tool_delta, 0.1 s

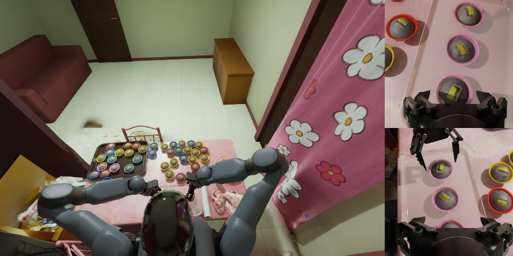R -61 1090 413, -41 91 4, 11 0 99, 103. L -228 1160 400, 33 94 9, 25 0 -97, 88. Camera 1206, -1 74 67, 100 2 0

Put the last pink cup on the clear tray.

R500500500500500500501 L510493453500500501514
